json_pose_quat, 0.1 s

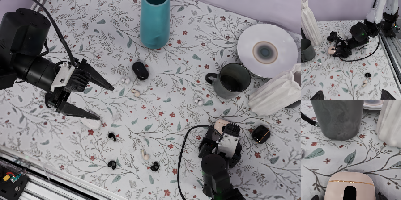R 366 -175 13, 90 5 -43, 6 -100 1, 66. L 275 131 259, -1 -93 -37, -100 1 0, 66. Camera 185 -14 757, 25 10 -96, 37 -93 0
{"right": {"position": [0.366, -0.175, 0.013], "rotation": [0.011, -0.845, -0.027, -0.534], "gripper": 0.066}, "left": {"position": [0.275, 0.131, 0.259], "rotation": [0.398, 0.581, -0.590, 0.395], "gripper": 0.066}}

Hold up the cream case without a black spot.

{"right": {"position": [0.370, -0.172, 0.017], "rotation": [0.016, -0.843, -0.028, -0.537], "gripper": 0.058}, "left": {"rotation": [0.398, 0.580, -0.590, 0.396]}}
